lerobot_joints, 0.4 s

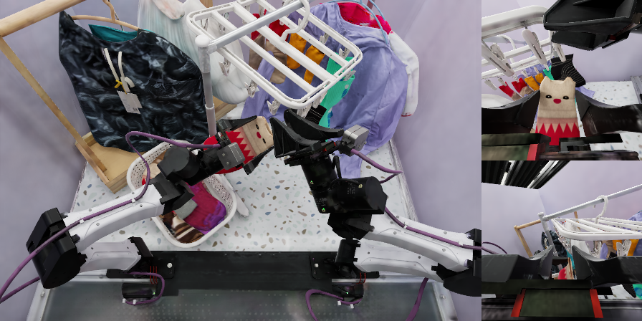R joints 67 50 47 43 34 -6, 201 -78 471, 77 38 51, 57 -77 -29, 41. L joints -52 68 46 40 12 22, 233 -36 371, 40 -87 31, -76 -50 -42, 77. Camera -165 16 957, 49 -1 -87, 0 -100 1
{"right_j1.pos": 67.0, "right_j2.pos": 50.1, "right_j3.pos": 46.7, "right_j4.pos": 42.7, "right_j5.pos": 34.1, "right_j6.pos": -5.5, "right_grip.pos": 47, "left_j1.pos": -52.4, "left_j2.pos": 68.2, "left_j3.pos": 46.1, "left_j4.pos": 40.0, "left_j5.pos": 12.2, "left_j6.pos": 22.3, "left_grip.pos": 89}

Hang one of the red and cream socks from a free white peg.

{"right_j1.pos": 67.2, "right_j2.pos": 50.9, "right_j3.pos": 46.8, "right_j4.pos": 43.8, "right_j5.pos": 34.6, "right_j6.pos": -5.8, "right_grip.pos": 48, "left_j1.pos": -52.4, "left_j2.pos": 68.2, "left_j3.pos": 46.1, "left_j4.pos": 40.9, "left_j5.pos": 12.2, "left_j6.pos": 22.4, "left_grip.pos": 76}
